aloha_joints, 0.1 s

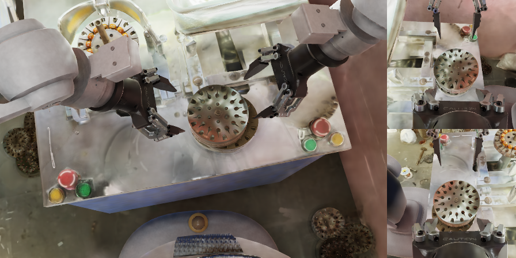R joints -133 -26 109 115 45 -36 -68, 345 -103 157, -11 47 -87, 99 13 -5, 76. L joints 114 34 -87 -127 -84 41 25, 328 29 157, 3 -54 -84, -99 -14 5, 76. Camera 126 13 836, 24 -1 -97, -6 -100 0
[1.983, 0.589, -1.525, -2.209, -1.468, 0.724, 0.432, 0.76, -2.329, -0.458, 1.901, 2.002, 0.792, -0.630, -1.180, 0.75]

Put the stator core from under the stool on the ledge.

[2.009, 0.696, -1.507, -2.187, -1.534, 0.719, 0.345, 0.75, -2.301, -0.492, 1.828, 2.013, 0.791, -0.645, -1.132, 0.75]
